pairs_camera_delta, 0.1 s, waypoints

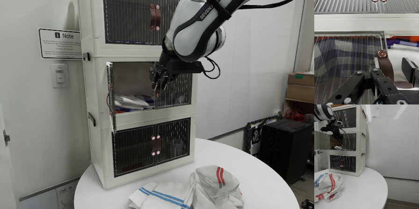R 7 -72 787, -28 69 67, -87 11 -48, 39. Camera 524, 0 -97 -23

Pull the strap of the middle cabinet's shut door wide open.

position x=-1 y=+0 z=+3 rotation rx=+0.2 ry=+0.2 rz=-0.4 grip=-39
